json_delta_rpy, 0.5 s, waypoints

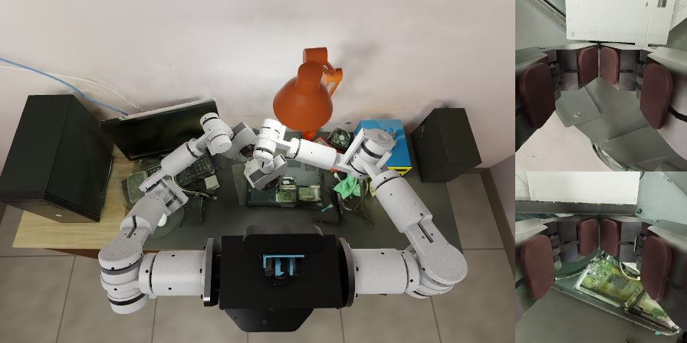R 421 -17 48, 15 -12 -98, 49 -86 18, 15. L 567 72 55, 15 -33 -93, -48 80 -36, 16. Camera -47 45 1338, 38 1 -93, -1 -100 -1

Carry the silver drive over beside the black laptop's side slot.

{"right": {"position": {"x": 1.9, "y": -11.1, "z": 20.6}, "rotation": {"roll": 0.9, "pitch": 0.7, "yaw": 8.9}, "grip": 0.14}, "left": {"position": {"x": -2.7, "y": 19.6, "z": 20.5}, "rotation": {"roll": 1.5, "pitch": 1.2, "yaw": 9.3}, "grip": 0.20}}
